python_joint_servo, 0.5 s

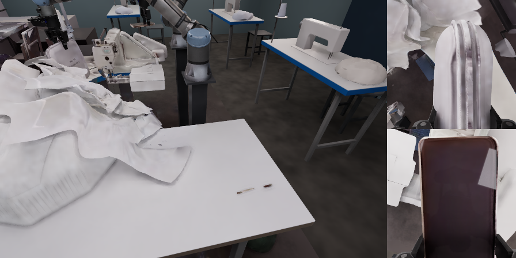R joints -65 -48 -141 -81 90 7, 240 -341 293, 0 0 -100, 30 -95 0, 81. L joints -104 -139 -51 -80 90 -72, 750 -20 250, 0 0 -100, 85 -53 0, 58. Camera 251 1348 616, -17 -77 -62, -98 21 0
right.servo_j([-1.137, -0.839, -2.460, -1.416, 1.574, 0.121])
right.gripper.move(0.081)
left.servo_j([-1.815, -2.429, -0.886, -1.399, 1.573, -1.262])
left.gripper.move(0.058)

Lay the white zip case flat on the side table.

right.gripper.move(0.041)
left.servo_j([-1.774, -2.367, -0.881, -1.444, 1.504, -1.119])
left.gripper.move(0.017)
